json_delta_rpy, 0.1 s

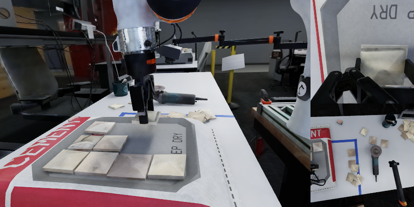R 434 60 131, -5 -2 -100, -3 100 -2, 70. Camera 307 488 310, 22 -92 -31, -97 -22 -6

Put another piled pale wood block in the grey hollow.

{"arm": {"position": {"x": 2.0, "y": 9.2, "z": -8.4}, "rotation": {"roll": 0.2, "pitch": 0.0, "yaw": 0.3}, "grip": 0.54}}
